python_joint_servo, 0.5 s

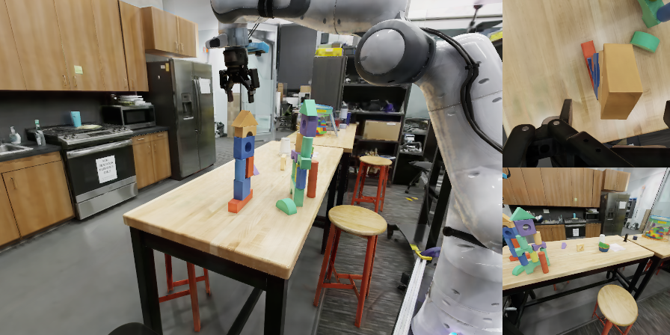R joints 7 23 -10 -55 -6 79 -93, 651 -47 381, -1 -18 -98, -100 0 1, 87. Camera 99 591 422, 59 -75 -30, -78 -62 2
arm.servo_j([0.129, 0.410, -0.181, -0.965, -0.113, 1.375, -1.630])
arm.gripper.move(0.087)

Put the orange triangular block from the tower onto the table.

arm.servo_j([0.127, 0.272, -0.182, -1.310, -0.120, 1.593, -1.613])
arm.gripper.move(0.065)
